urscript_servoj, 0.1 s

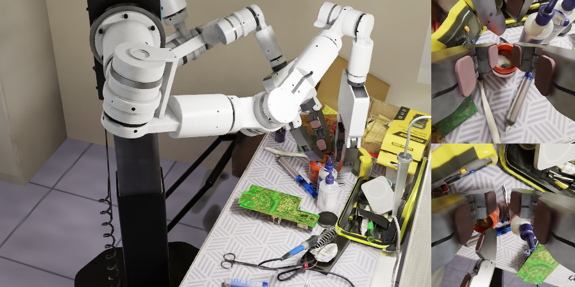R joints 165 -108 42 41 46 -106 -127, 579 -133 75, -1 2 -100, -12 -99 -2, 33. L joints -112 -104 157 -102 -1 91 -27, 533 -82 81, 40 -41 -82, -71 -70 0, 35. Torso joints 362. Base. Camera 3 -1627 1310, 11 80 -60, 99 -14 0
servoj([2.8804, -1.8931, 0.7258, 0.7211, 0.7948, -1.8439, -2.2209]) # right
rq_move(171) # right
servoj([-1.9542, -1.8160, 2.7315, -1.7829, -0.0182, 1.5876, -0.4736]) # left
rq_move(168) # left
set_torso([0.362])
set_base([0.000, 0.000, 0.0000])

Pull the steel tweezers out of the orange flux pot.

servoj([2.8815, -1.8768, 0.6801, 0.7272, 0.8425, -1.8306, -2.2117]) # right
rq_move(172) # right
rq_move(169) # left
set_base([0.000, 0.000, -0.0006])
